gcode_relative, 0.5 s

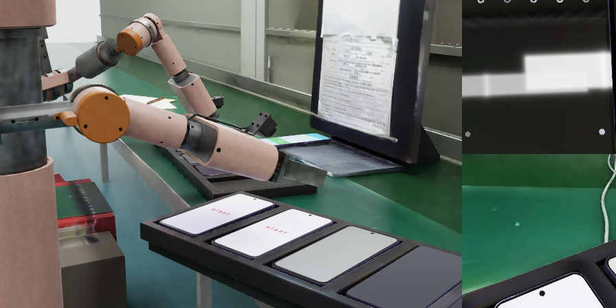R 368 -416 115, 94 -1 -35, 0 -100 2, 78. L 464 153 35, 50 -3 -86, -5 -100 1, 78. Camera -8 -1112 330, 36 90 -24, 93 -37 0

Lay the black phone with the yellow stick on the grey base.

T2 G91 G1 X-0.1 Y-1.5 Z0.2 A-0.2 B0.3 C0.2 S78.0
